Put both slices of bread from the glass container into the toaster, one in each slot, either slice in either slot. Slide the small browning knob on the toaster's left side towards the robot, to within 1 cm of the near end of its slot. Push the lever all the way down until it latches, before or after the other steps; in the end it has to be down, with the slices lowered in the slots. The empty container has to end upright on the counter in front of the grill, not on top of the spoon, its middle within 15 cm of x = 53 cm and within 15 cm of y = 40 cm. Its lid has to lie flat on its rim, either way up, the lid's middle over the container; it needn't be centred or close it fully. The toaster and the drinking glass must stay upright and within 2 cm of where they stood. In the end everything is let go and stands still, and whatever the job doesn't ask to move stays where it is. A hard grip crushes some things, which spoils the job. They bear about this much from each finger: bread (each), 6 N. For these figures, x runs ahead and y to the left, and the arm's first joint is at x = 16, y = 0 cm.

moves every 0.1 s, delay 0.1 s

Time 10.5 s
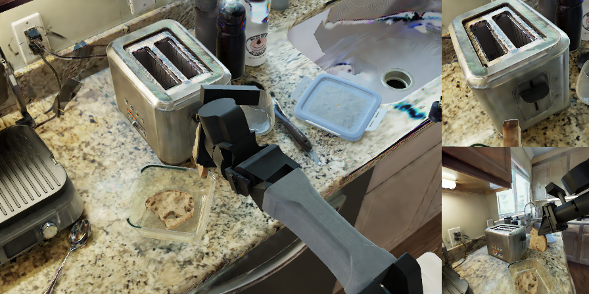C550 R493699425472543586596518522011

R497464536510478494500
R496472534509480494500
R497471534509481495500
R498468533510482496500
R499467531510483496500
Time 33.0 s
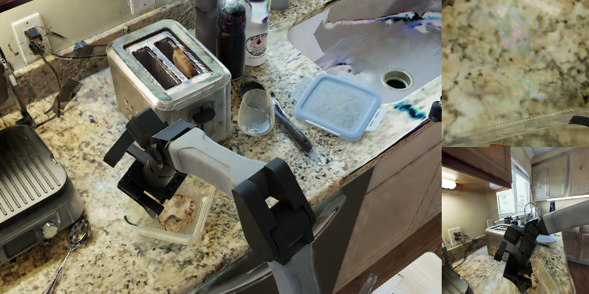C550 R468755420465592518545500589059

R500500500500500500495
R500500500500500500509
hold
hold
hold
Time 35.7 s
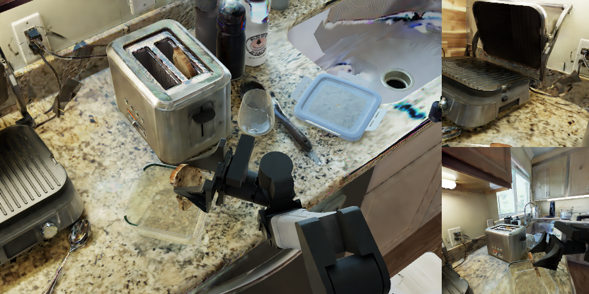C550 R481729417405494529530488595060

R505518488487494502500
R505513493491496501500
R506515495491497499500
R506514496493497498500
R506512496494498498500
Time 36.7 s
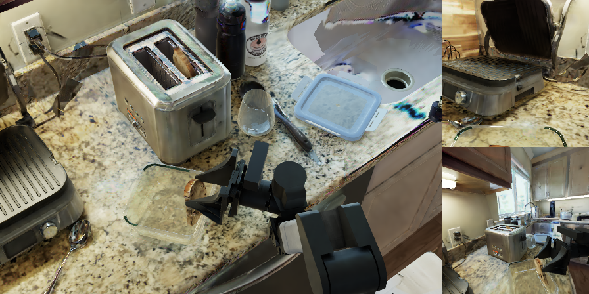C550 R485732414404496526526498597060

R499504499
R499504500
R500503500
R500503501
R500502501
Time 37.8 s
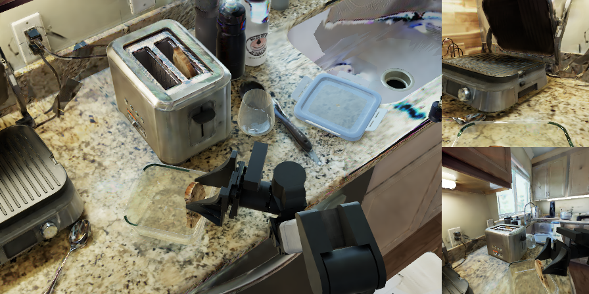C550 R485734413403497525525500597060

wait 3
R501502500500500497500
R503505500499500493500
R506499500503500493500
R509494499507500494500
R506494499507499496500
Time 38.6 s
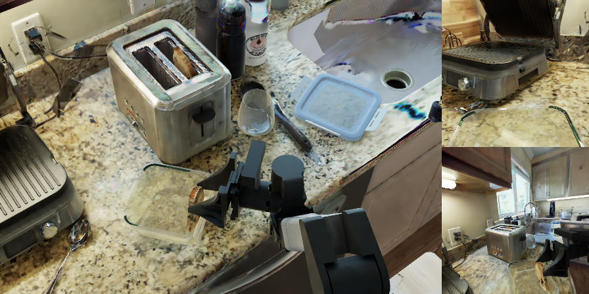C550 R487737413403506525525506597059

R506495499507499497500
R507495500506499497500
R507495500505500497500
R507495500506500503500
R507495499508500509500
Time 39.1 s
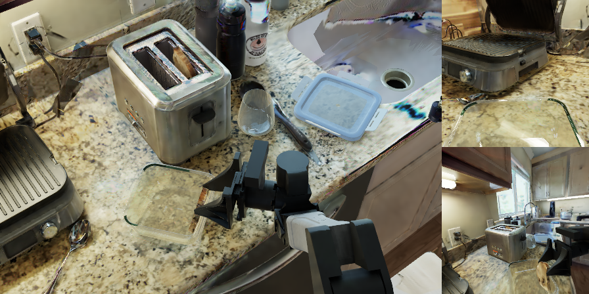C550 R489735413403507525525498597059

R506503494501500509500
R503516488488498505500
R500512489488498503500
R500505492494499502515
R500505493496499501515
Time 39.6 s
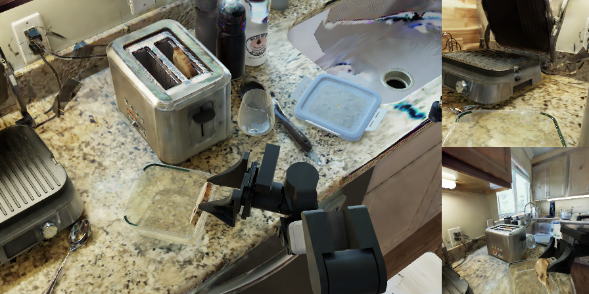C550 R491734414403498525525496597067

R500506494496499500507
R500504496
R500502498
R500502498
hold
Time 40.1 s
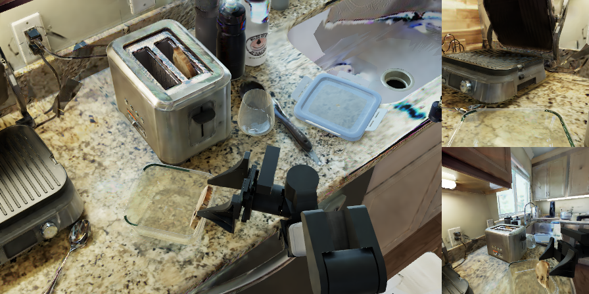C550 R491735412403498525525499597074

hold
hold
hold
hold
R502485501497507499500
R503472501492514498500
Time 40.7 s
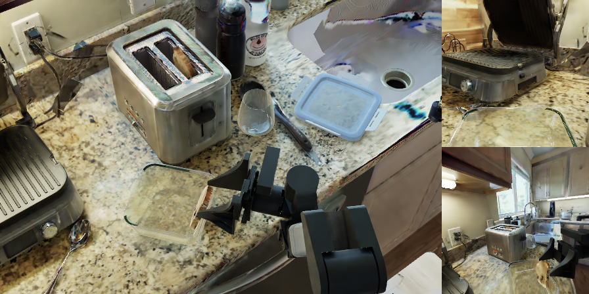C550 R491736412404501526526505596074

R502460500494518497500
R501454504500521497500
R498459508502523496493
R499468510500525496493
R499477510497526496500
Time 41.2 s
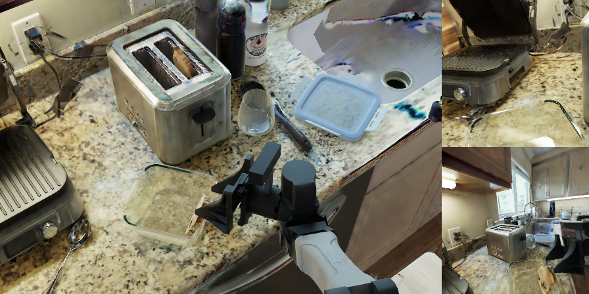C550 R491728406411514544546520587066

R500479510496527497500
R500479508495528498493
R500479507495529498493
R501479506494529498500
R502479506494530499500
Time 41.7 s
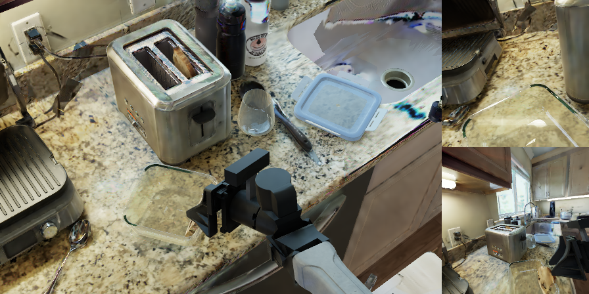C550 R488729402427531562569526568060

R502478505494530499493
R502478504494531500492
R502477504494531500500
R502480504494531501500
R501481502494531501493
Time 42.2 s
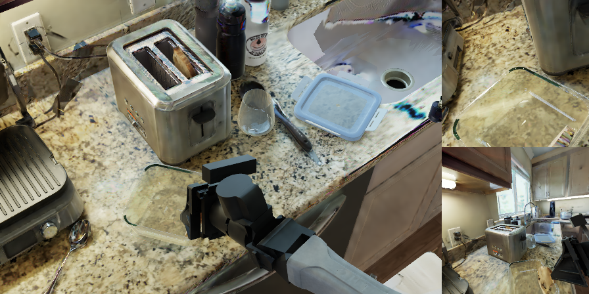C550 R486728399451547573587526541052

R500481501494530502493
R498479501494530503500
R496479500495530504500
R493479500496528505493
R491479501498525507493
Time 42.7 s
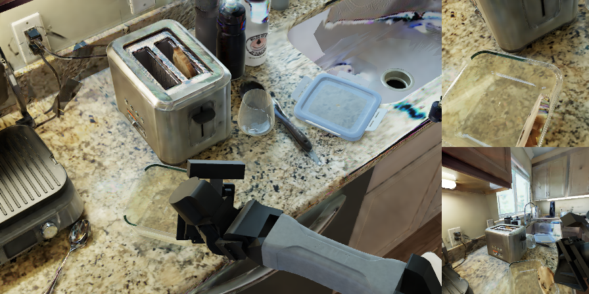C550 R487729394482564575598519508039

R490480502499521508500
R489481501499519507500
R488483499499517506500
R486485498499516507500
R486486500500513507500
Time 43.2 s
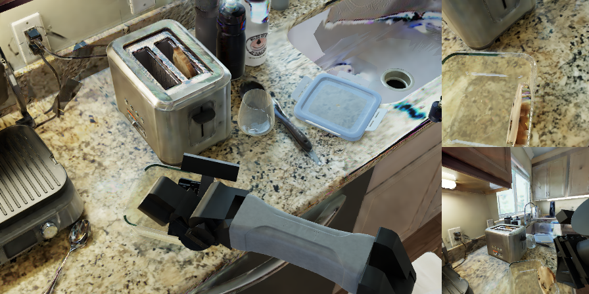C550 R487727392501570572597516483038

R487486502502509508500
R489487503504505507500
R492488502504502505500
R493489502504501504500
R493489502503500503500
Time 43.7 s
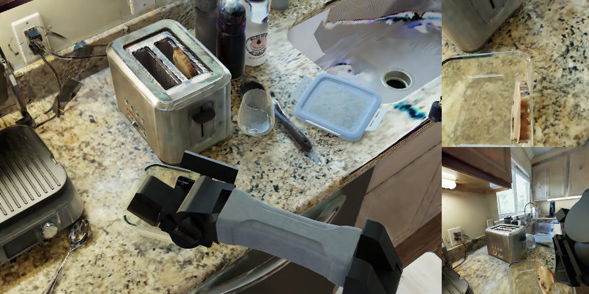C550 R485726393503570571595520476038

R494491502503500502500
R496494501
hold
hold
hold
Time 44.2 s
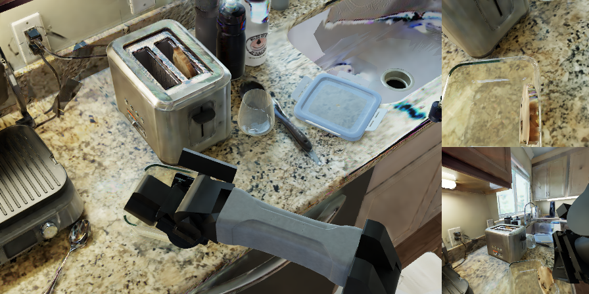C550 R484723393502568573594523476038

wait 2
R508510508505502502500
R516519517511505505500
R525528522513506503500
R531528522512507499500
R527520517508505497500
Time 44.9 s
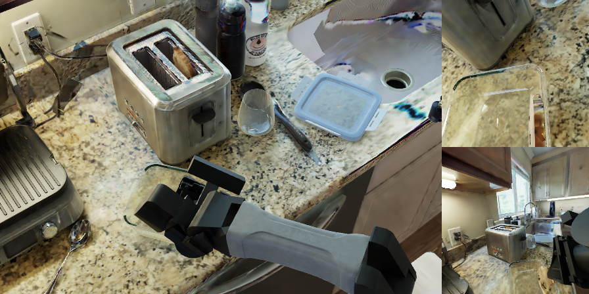C550 R485729399499558582590536476038

R522517515504503495500
R516514515502501496500
R514514514501500496500
R513514507499499495500
R511516505498499495500
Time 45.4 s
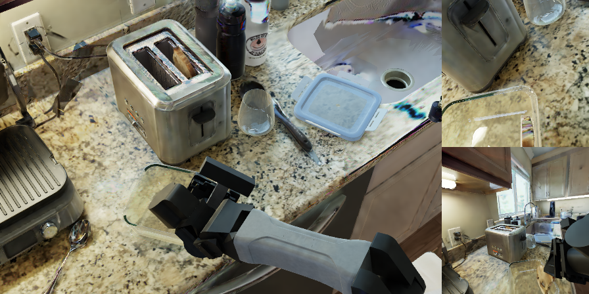C550 R489732406503553585590537474038

R508515505497499497500
R508516506497499497500
R507518506497499497500
R507520505496498496500
R507520505496498496500
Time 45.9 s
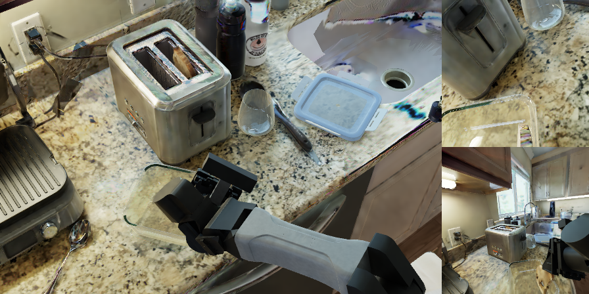C550 R489733409503552585589537474038

R506518503496498496500
R506516500497498496490
R506515498497498497490
R506514498497499497500
R506513498497499498500
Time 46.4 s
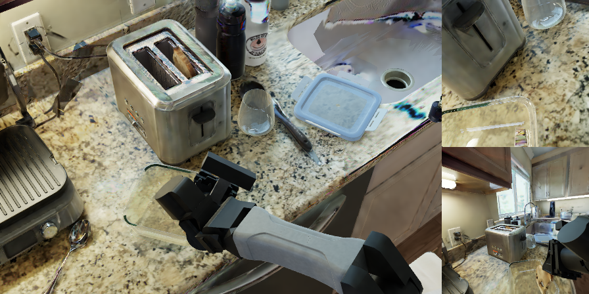C550 R489734410503553585590536475029

R506512498497499498500
R505510499498499498500
R503505499
hold
R501499500500500500491
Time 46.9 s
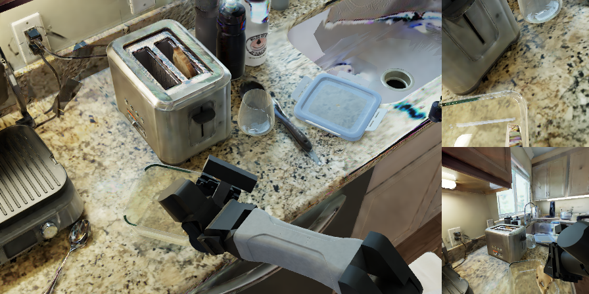C550 R491738409503555584591533475028

R500498500500500501491
hold
hold
R500498500
R500498500
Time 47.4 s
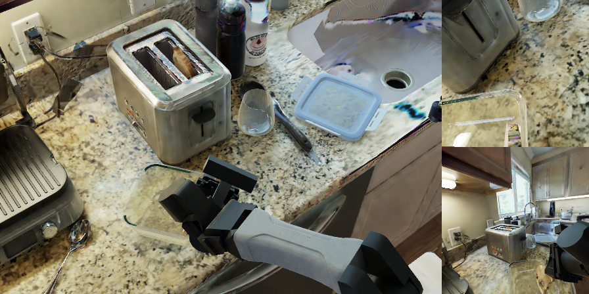C550 R491738409503555583591533475019

R500498500
R500498500500500500491
R500499500500500500491
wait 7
R500480500
R500460500
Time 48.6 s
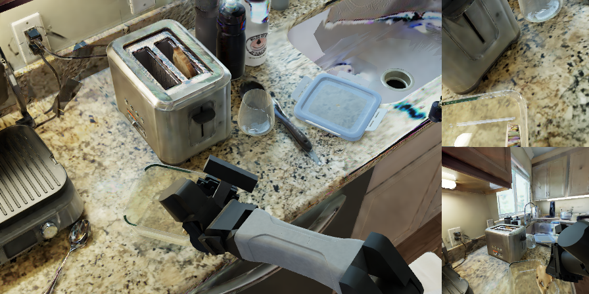C550 R491737409504556583592531475012

R498444502503499501500
R494435506506497503500
R495443505508490500500
R495452505509483496500
R496459504510479492500
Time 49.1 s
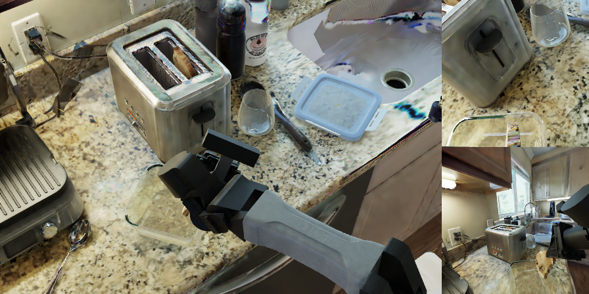C550 R491717409498552586593533483012

R495460504510476489500
R494462505510474488500
R493462508510474488500
R492460518511474488500
R490457528511473488500
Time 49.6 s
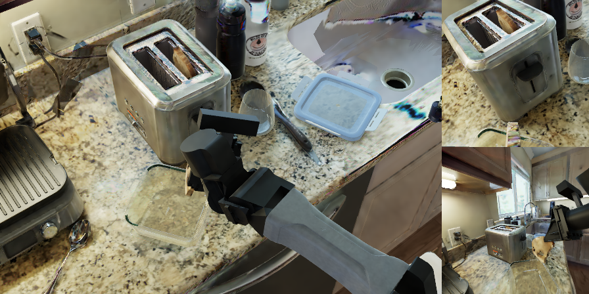C550 R490703413479543588597523512012

R489463535509476489500
R486474537507478490500
R484482537505480491500
R486487526504484494500
R486484527505484495500
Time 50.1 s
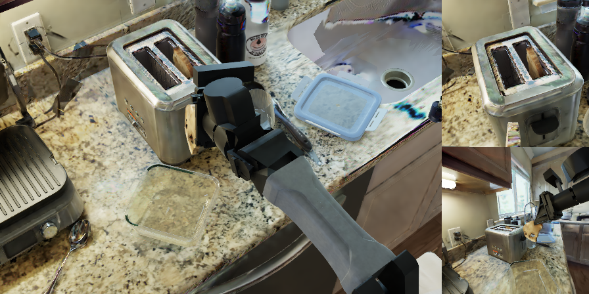C550 R490693428465539585594511533012

R488480531506485496500
R489478536506485496500
R489485528505487496500
R489488523504488496500
R489489520504489496500
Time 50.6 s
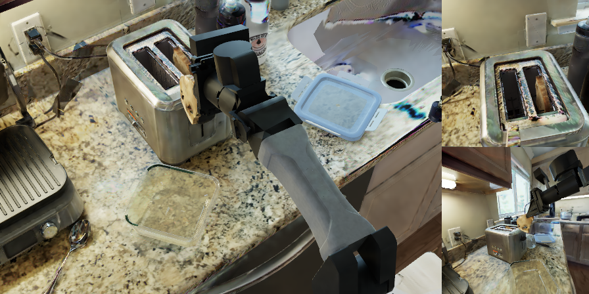C550 R488686440455536582589506546012

R492489521504491497500
R493492518503492497500
R493495515502493497500
R493496513502494498500
R494496512502495498500
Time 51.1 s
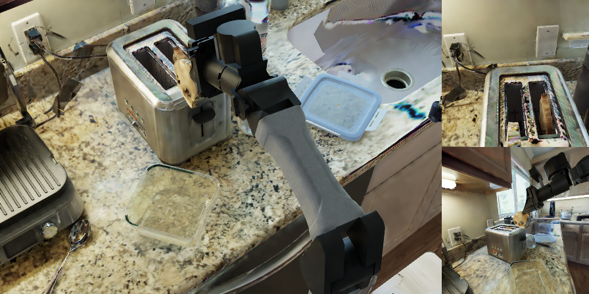C550 R487682446449534579585502553012

R495497512501496498500
R496497512501496498500
R496497513501496499500
R496499510501497499500
R495500508
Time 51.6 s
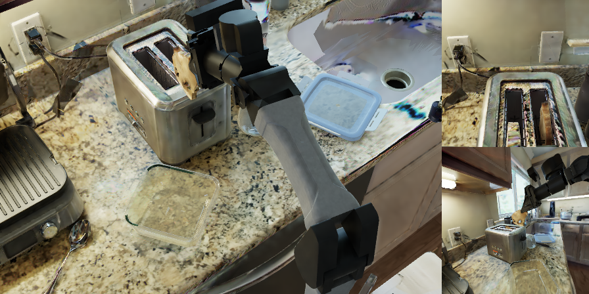C550 R487681449447534578583500556012

R495501505
R496501505
R496501505
R496501505
R497502504
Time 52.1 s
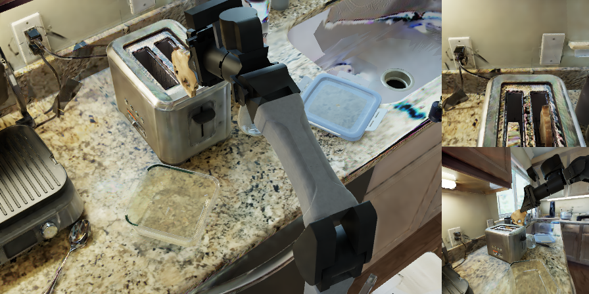C550 R486680450446534577582500557012

R498502502
hold
hold
hold
hold
